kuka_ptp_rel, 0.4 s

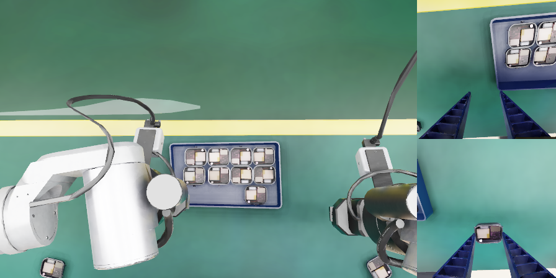R joints -46 -72 61 -126 -66 77 -25, 236 -244 68, 0 0 -100, 3 -100 0, 44. L joints -56 45 -65 -115 61 89 13, 264 103 60, 0 -1 -100, -4 -100 1, 48. Camera 300 5 709, 11 1 -99, 0 -100 -1

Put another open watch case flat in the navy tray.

R: PTP_REL {A1 -2.55, A2 10.26, A3 -0.07, A4 2.25, A5 2.40, A6 6.59, A7 5.69}
R: GRIP(31.6)
L: PTP_REL {A1 3.56, A2 8.86, A3 -1.94, A4 -8.40, A5 -1.25, A6 -3.44, A7 0.76}
L: GRIP(51.0)
